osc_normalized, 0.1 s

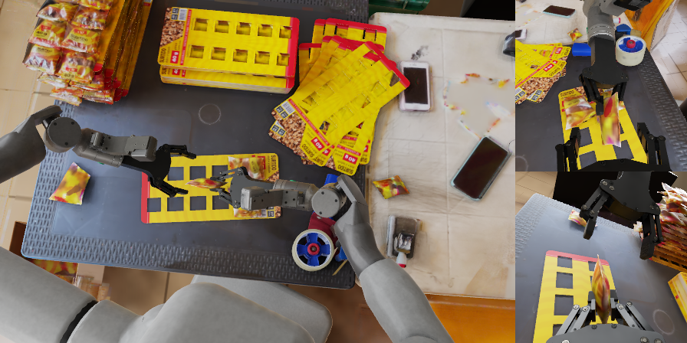R 315 201 116, -22 94 -27, 85 32 42, 15. L 301 255 164, 23 -84 -50, -97 -26 -1, 71. Camera 127 7 1142, 24 11 -96, 43 -90 0

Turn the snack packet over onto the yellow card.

[-0.001, -0.001, 0.003, -0.066, 0.287, -0.081, 0.67, 0.000, 0.000, 0.000, 0.000, 0.000, 0.000, -1.00]
